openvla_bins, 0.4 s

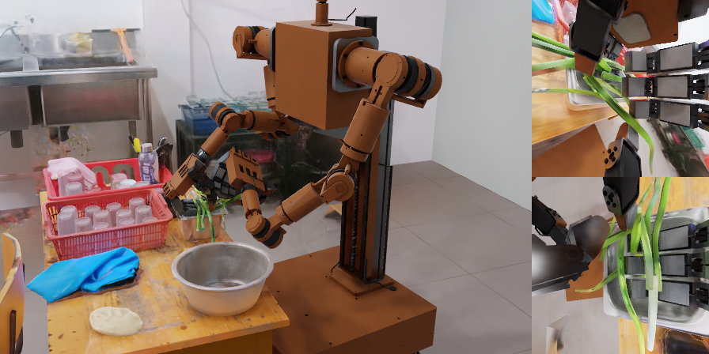R -185 112 2057, 79 57 23, 49 -38 -78, 12, tips -136 -60 124, -114 -77 116, -88 -100 114, -68 -127 103. L -111 70 2120, -48 77 42, -76 -60 24, 8, tips -136 67 121, -115 88 116, -80 100 109, -57 124 98. Base. Camera 913, 0 -94 -34

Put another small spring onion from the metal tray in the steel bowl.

128 128 128 128 128 128 24 128 128 128 128 128 128 128 128 128 128 128 128 127 128 130 128 128 127 16 128 128 128 128 128 128 126 130 130 126 130 130 128 128 128
